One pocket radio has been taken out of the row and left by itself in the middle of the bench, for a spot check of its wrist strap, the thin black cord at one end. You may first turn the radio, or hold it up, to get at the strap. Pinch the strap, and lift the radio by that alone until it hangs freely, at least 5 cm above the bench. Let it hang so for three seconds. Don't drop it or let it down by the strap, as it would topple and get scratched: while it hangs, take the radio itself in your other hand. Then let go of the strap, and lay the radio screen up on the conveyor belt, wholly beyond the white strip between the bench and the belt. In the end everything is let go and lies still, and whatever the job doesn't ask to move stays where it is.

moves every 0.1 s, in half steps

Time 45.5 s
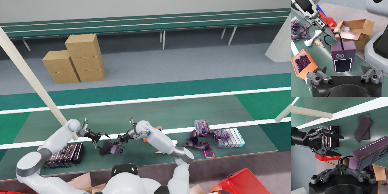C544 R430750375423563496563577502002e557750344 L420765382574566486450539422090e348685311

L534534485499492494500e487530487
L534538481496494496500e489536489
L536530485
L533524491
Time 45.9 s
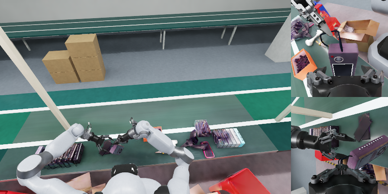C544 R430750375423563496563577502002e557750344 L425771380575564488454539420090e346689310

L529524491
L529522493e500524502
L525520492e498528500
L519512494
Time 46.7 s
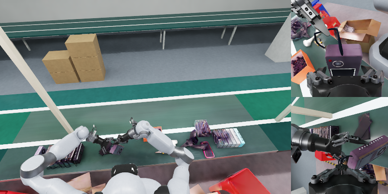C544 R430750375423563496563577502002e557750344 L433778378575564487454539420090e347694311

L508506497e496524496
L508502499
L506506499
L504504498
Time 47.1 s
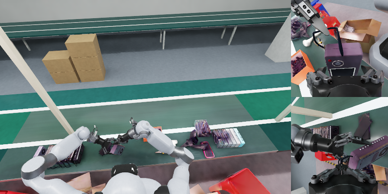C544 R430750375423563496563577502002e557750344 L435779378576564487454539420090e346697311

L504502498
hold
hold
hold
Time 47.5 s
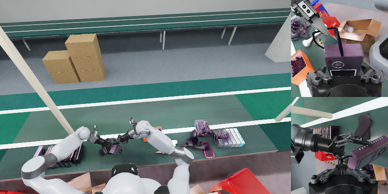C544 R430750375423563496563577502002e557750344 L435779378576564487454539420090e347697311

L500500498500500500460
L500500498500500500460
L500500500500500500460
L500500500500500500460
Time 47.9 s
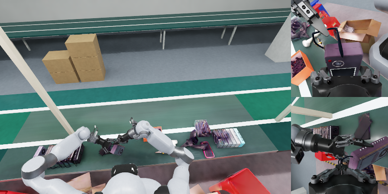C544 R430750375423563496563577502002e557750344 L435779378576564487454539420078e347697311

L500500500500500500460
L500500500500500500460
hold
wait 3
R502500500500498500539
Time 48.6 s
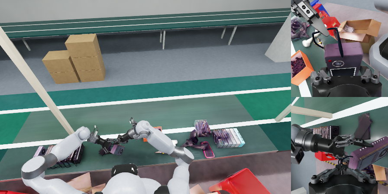C544 R430750375423563496563577502002e557750344 L435779378576564487454539420078e347697311

R502500500500498500539
R510496501502498500530e499510494
R520498500506496501511e491522485
R538486502512490501500 L497500508502500502490e498512498
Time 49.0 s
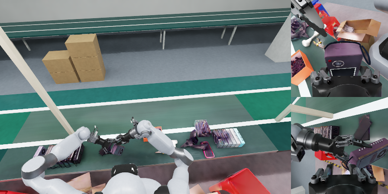C544 R433749375423564496564577507039e555753342 L435779377575565487453538420078e347697311

R550482503518492502500 L495500514504500504490e500512500
R526480503509498507500 L497498512
R514496503 L499498506
hold
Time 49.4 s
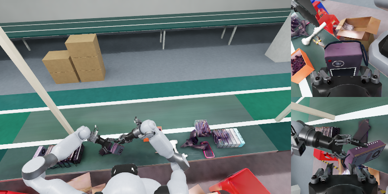C544 R438746376422563499562577513039e550761337 L434780379574566488453538421078e347698311

hold
hold
hold
hold
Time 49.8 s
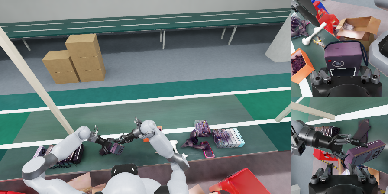C544 R438747375422563499562577513039e549761337 L434780379574566488453539421078e347698311

hold
hold
L497500508502500502490
L494502516505500507490
L489504533511502513490
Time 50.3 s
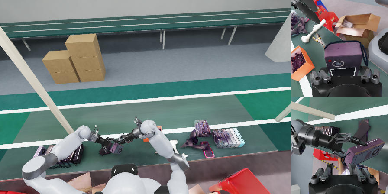C544 R438747375422563499562577513039e549761337 L433781381571569490451539422078e347698312

L485502547514504517490
L482502563518504524490
L477504570520504526490
L488500545513502515490
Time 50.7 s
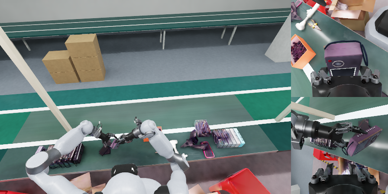C544 R438747376422563499562577513039e549761337 L429782392559580496443539428078e350695317

L486502545512502517490
L476510558518504526490
L488500545515504516490
L486502545513502515490
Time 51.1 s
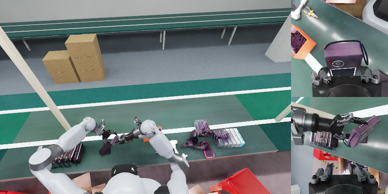C544 R438747376422563499562577513039e549761337 L426784402548588504436538433078e353694321

L474510560518502526490
L488502545512502517490
L488502543512504517490
L474510558518504524490
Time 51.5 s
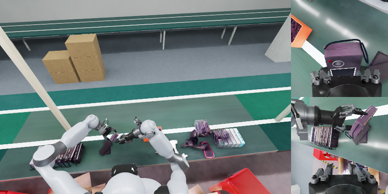C544 R438747376422563499562577513039e549761337 L422786412534593513429534438078e357692326

L486504543512504517490
L484504543512502517490
L472508560518502526490
L484504543512502517490
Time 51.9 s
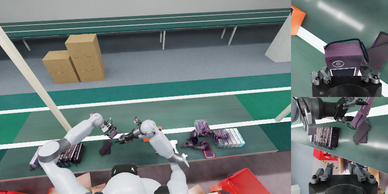C544 R438747376422563499562577513039e549761337 L418788422521595522423530443078e361691331

L486504543512504517490
L472508562518504526490
L484504545512502517490
L484508543512502517490
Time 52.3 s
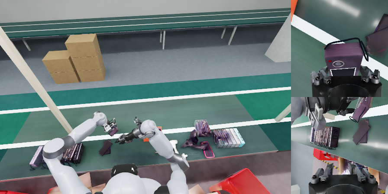C544 R438747376422563499562577513039e549761337 L415789432509595531418524448078e365690335

L470514559518502524490
L484514543512502517490
L480520540510502517490
L472524556514502523490
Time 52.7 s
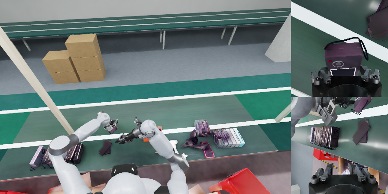C544 R438747376422563499562577513039e549761337 L411792443496591541414518452078e371691340

L479524548512502519490
L477526548512502519490
L468530557514502521490
L475530552514502519490
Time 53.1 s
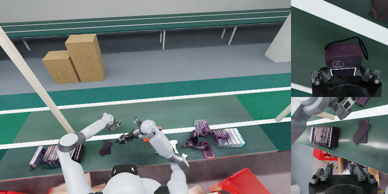C544 R438747376422563499562577513039e549761337 L407797454485585550411510456078e378695345

L473532552514502521490
L470532557514502523490
L475530550512502519490
L476528540510500517490
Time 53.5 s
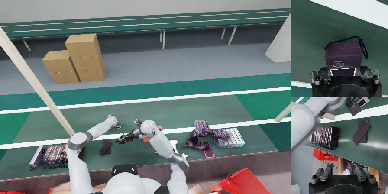C544 R438747376422563499562577513039e549761337 L404803463476578557409503458078e386700350

L475526534509500515490e540520518
L483526528507500511490e537518516
L480516522507500509490
L483514514505500507490
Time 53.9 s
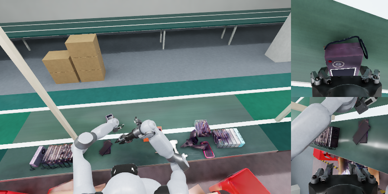C544 R438747376422563499562577513039e549761337 L401809469471573562409499459078e393705352

L487516509501500506490
L493514507
L493512507502500504490
L489508507
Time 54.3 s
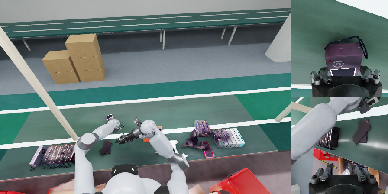C544 R438747376422563499562577513039e549761337 L401812470470572562409497459078e395708353

L492510503
L494510503
L494506501
L494500501
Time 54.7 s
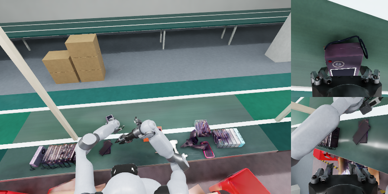C544 R438747376422563499562577513039e549761337 L401814470470572562409497459078e396710353

L494496503
L494496503
L494496503
L496496502
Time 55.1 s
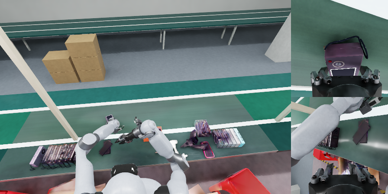C544 R438747376422563499562577513039e549761337 L400814470469572562409497459078e396710353

hold
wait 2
L498504502
L500510500
L500512500
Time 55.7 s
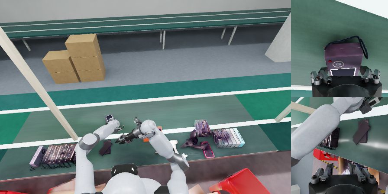C544 R438747376422563499562577513039e549761337 L400814471469571563409497459078e397710353

L500516498
L500516498
L500516498
L502516498502500500490
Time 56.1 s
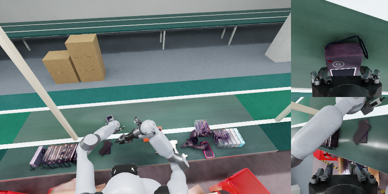C544 R438747376422563499562577513039e549761337 L400816471469572563409497459078e398712353

L500516498
L500516496e512502503
L500514498e516502504
L500518498
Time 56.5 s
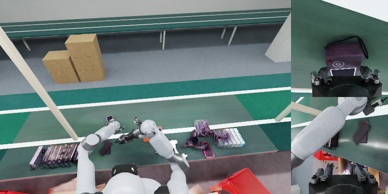C544 R438747376422563498562577513039e549761337 L400818471468570564409497458078e399712354

L500500500
L500500500500500500490
hold
hold
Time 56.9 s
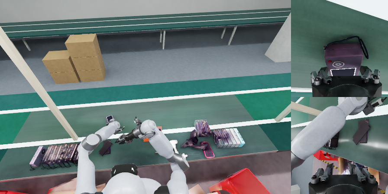C544 R438747376422563498562577513039e549761337 L400818472468570564409497458078e400712354

hold
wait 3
L500502500500500500514
L500502500500500500514
L500502498500500500511
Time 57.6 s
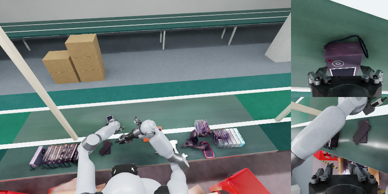C544 R438747376422563498562577513039e549761337 L399818472468570564409497458088e400713354

L502504496
L502502496
L498502498
hold
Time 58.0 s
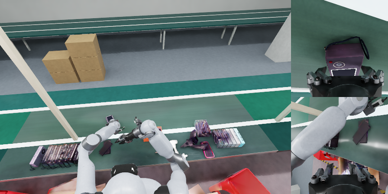C544 R438747376422563498562577513039e549761337 L400818472469570564409497459089e399712354

L498500500
L498498500
L500488496
L503478492
L509462489
L514452483
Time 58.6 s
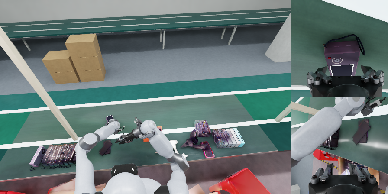C544 R438747376422563498562577513039e549761337 L400813469468570564409496458089e396707353

L518440476
L523432472
L525426470
L527424469
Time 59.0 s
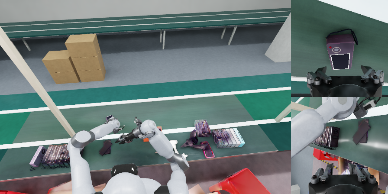C544 R438747376422563498562577513039e549761337 L403800463467570564409496458089e390696352

L522442476e485446490
L519460486e495460493
L509482493
L504494496
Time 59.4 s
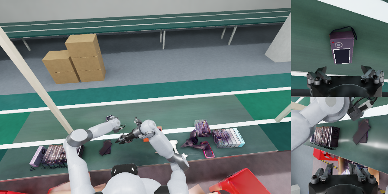C544 R438747376422563498562577513039e549761337 L406793461469570564409497459089e388689350

hold
hold
hold
hold
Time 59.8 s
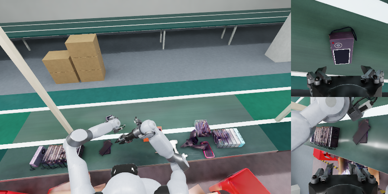C544 R438747376422563498562577513039e549761337 L405793460468570564409497459089e388689350

hold
hold
hold
hold
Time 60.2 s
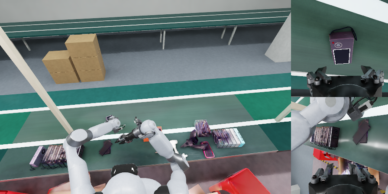C544 R438747376422563498562577513039e549761337 L405793460468570564409497459089e388689350

hold
hold
hold
hold
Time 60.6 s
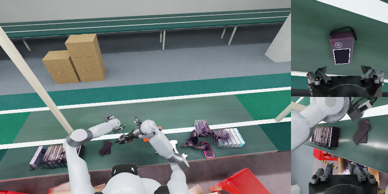C544 R438747376422563498562577513039e549761337 L405793460468570564409497459089e388689350

done
